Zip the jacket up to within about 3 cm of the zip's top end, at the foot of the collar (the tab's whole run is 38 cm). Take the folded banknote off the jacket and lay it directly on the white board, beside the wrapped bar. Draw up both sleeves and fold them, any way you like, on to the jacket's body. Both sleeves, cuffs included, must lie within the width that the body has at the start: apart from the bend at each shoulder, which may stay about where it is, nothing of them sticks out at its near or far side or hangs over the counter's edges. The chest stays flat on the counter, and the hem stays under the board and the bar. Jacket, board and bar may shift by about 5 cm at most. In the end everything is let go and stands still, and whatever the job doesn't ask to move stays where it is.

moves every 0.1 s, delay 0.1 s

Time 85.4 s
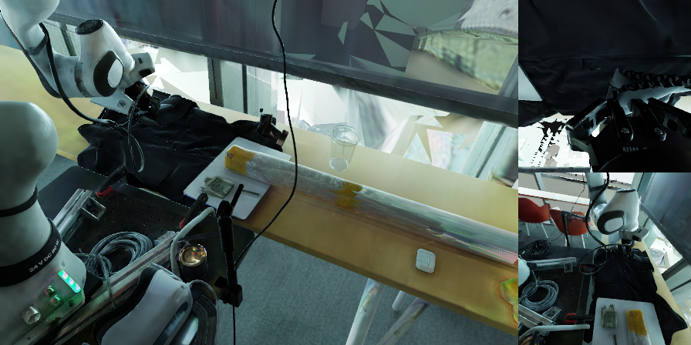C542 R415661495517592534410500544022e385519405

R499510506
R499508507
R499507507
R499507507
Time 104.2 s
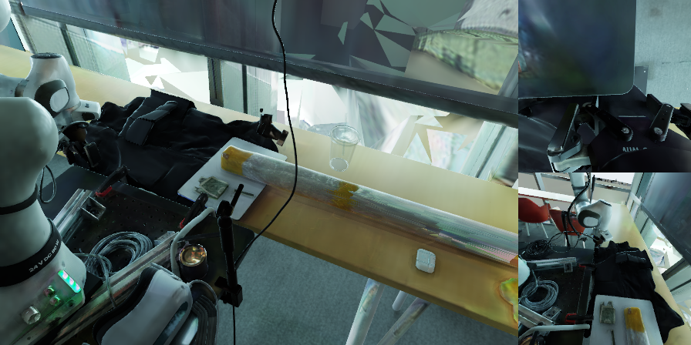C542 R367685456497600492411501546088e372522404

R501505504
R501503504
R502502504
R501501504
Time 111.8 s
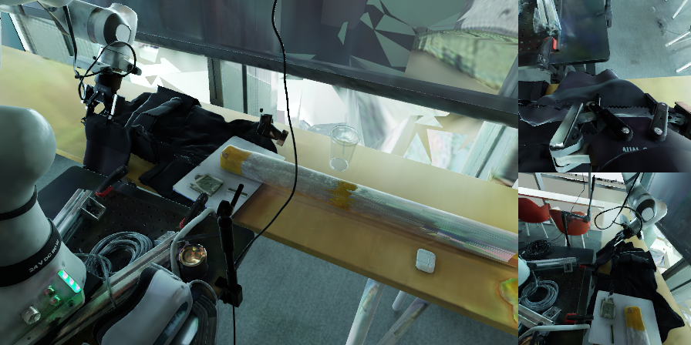C542 R374662482470580448414501550080e390539419

R504505512502498496490
R504505512502498496490
R504505512502498496490
R504505512502498496490
R504505512502498496490
R504505512502498496490
R504505512502498496490
R503505512502498496490
R503505512502498496514
R503505512502498496509
R503505512502498496509
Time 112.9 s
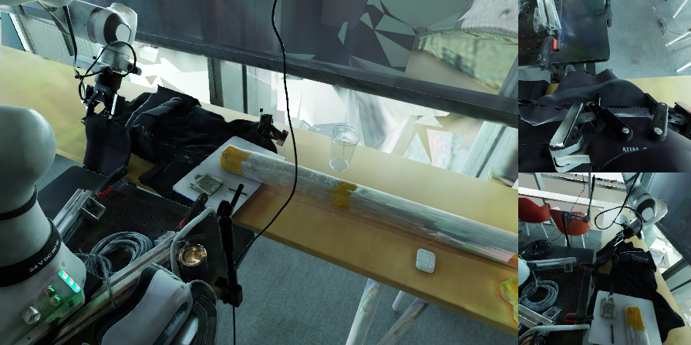C542 R374662483471580448413501550083e390539419

R503505511501499496505
R503504507500499496500
R502504505500500497500
R501504504
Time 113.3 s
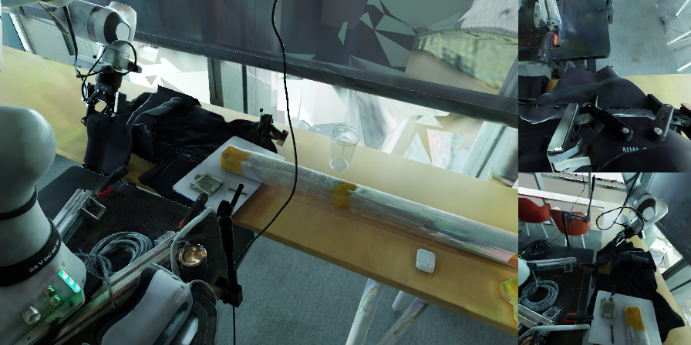C542 R375662485472581449412501548089e389539420

R501504504
R501504503
R500504503
R500504503
R508504513501502498500
R515504522502503498500
R515504522501503499500
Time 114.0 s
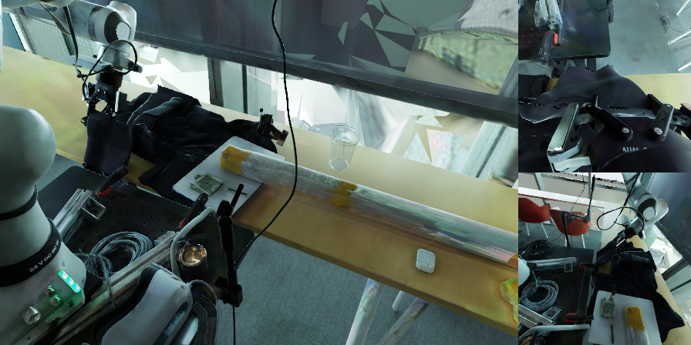C542 R376662486472582449413501549089e390541420

R517506525502503499500
R516507523501503499500
R514505519
R511501512
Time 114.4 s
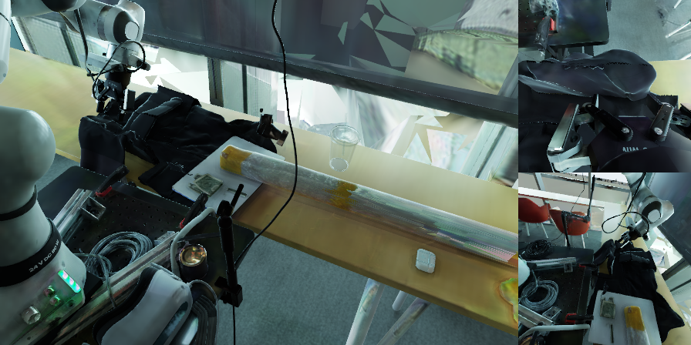C542 R380664494472584454414499551088e392546423

R509500508
R507499504497501499500
R507498502497501499500
R507498501497501499500
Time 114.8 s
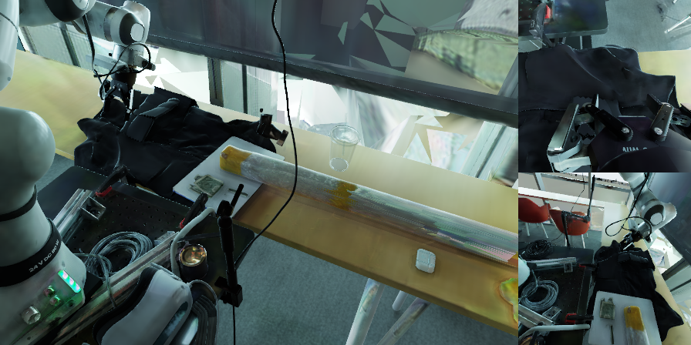C542 R382666498472585455414498551089e393550424

R507498500497501499500
R507497499496501499500
R507497498496501499500
R506496497496501499500
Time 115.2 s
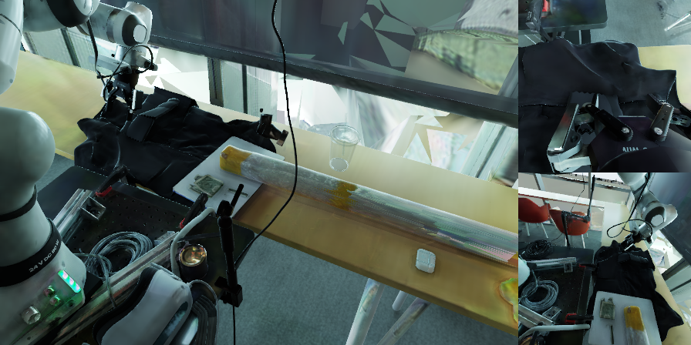C542 R383668500472585456414498551088e394553425

R505494495496501499500
R504493493496501499500
R503492492496501499500
R503492492496501499500
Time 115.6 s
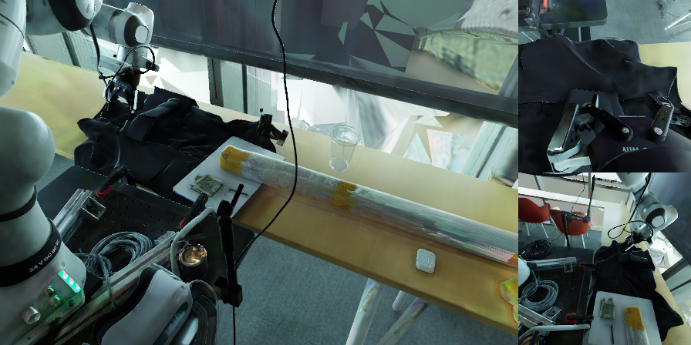C542 R384669501471585456414498551088e395554426

R503492492496501499500
R503493493496501499500
R503494495497501499500
R502496497
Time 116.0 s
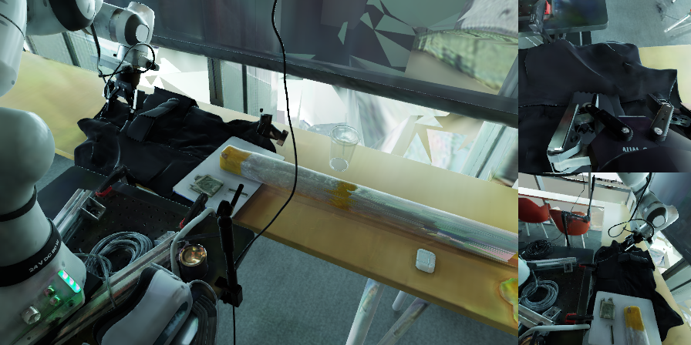C542 R384667500471584454415499552088e395554426

R501498498
hold
hold
hold
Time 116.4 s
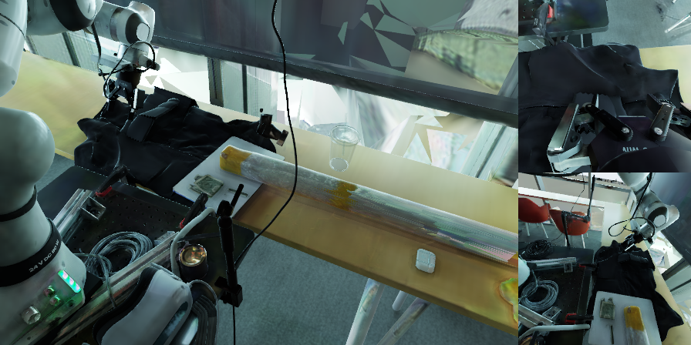C542 R385667499471584453415500552088e395554426

hold
hold
hold
hold
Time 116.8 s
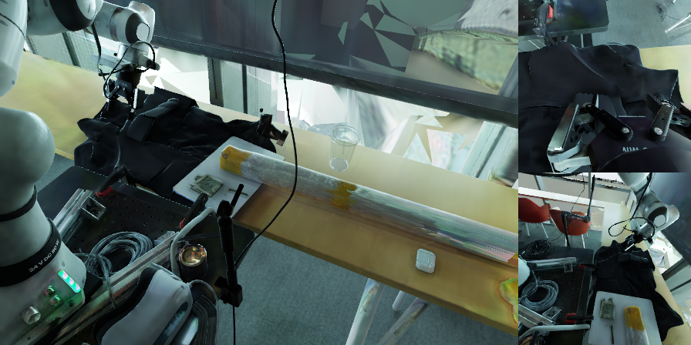C542 R385667499471584453415500552088e395554426

hold
hold
hold
hold
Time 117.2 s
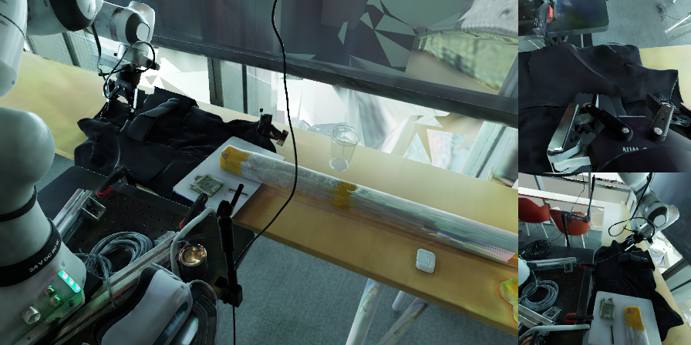C542 R385667499471584453415500552088e395554426

R505481508
R511462517
R508458508505499498493
R506465501508499497493
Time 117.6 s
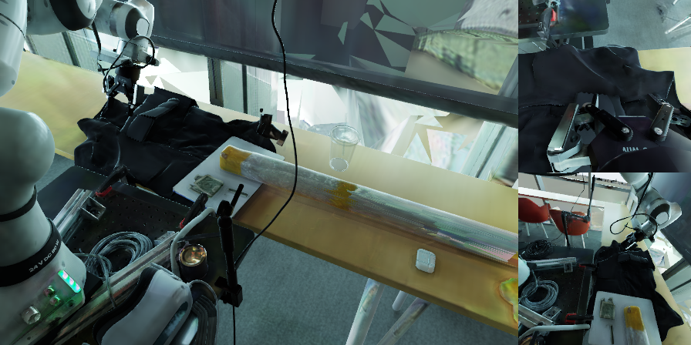C542 R386660502472584454414500552087e395551424

R500472482512497494495
R498483477511497495500
R494486464513495494493
R493486456515495493493
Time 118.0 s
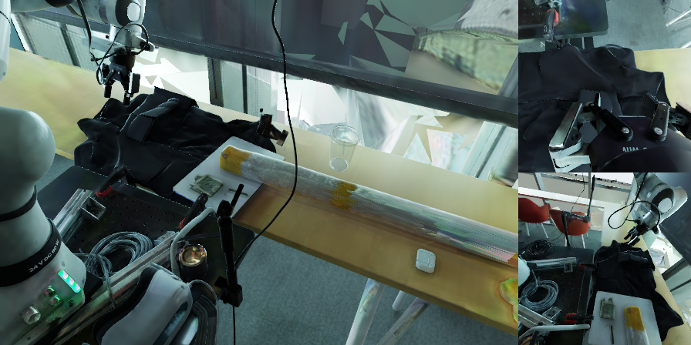C542 R384653500477589462413499550082e392537418

R495487454516495493493
R493491448517494492496
R493496445519494491495
R495499451517495492500
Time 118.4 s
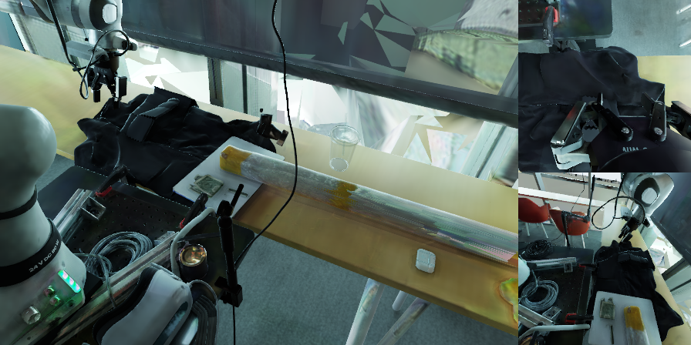C542 R380652489486596475411499545069e387522407

R495507452516495492500
R495513456516496492500
R495517460516496491500
R494521461517496491495
